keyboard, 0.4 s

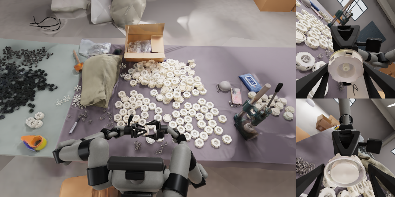R -10 1061 461, -100 0 -3, -2 -68 73, 78. L -22 1062 461, 100 0 2, 1 -73 -68, 59. Camera 1203, 0 83 56, 100 0 0

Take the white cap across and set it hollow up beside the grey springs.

R> d14 r2 L> a13 s2 x7
